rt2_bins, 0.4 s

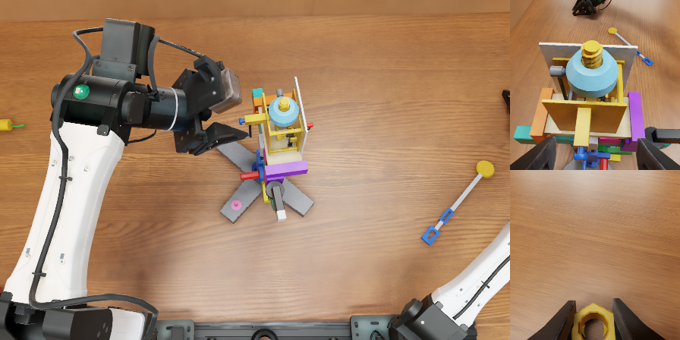R 521 -582 18, 83 23 -50, 26 -97 -1, 25. L 314 57 328, 14 -83 -55, -99 -16 0, 54. Camera 21 36 913, 34 -1 -94, -2 -100 0

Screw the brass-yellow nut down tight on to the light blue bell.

0 128 128 138 129 128 128 255 128 128 128 128 128 128 115
